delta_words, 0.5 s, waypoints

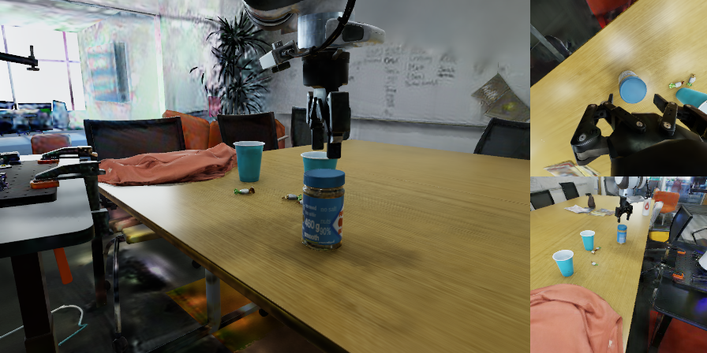R 103 101 591, 3 100 1, -13 0 99, 87. Camera 267, 0 23 97, 100 0 0

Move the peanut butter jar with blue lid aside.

R down 67 away 5 tipaway 0
